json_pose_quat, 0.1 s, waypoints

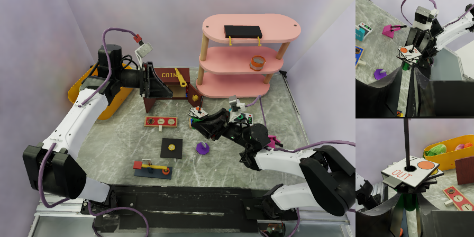R 236 -15 248, 34 90 28, 92 -24 -32, 18. L 284 80 351, 5 -99 -10, -83 -10 55, 18. Camera -144 44 846, 55 1 -83, 2 -100 1
{"right": {"position": [0.236, -0.015, 0.248], "rotation": [0.560, -0.543, -0.254, -0.571], "gripper": 0.018}, "left": {"position": [0.284, 0.080, 0.351], "rotation": [0.584, 0.661, -0.334, 0.332], "gripper": 0.018}}

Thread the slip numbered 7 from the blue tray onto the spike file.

{"right": {"position": [0.283, -0.062, 0.255], "rotation": [0.475, -0.575, -0.204, -0.634], "gripper": 0.000}, "left": {"position": [0.278, 0.116, 0.330], "rotation": [0.490, 0.729, -0.294, 0.376]}}
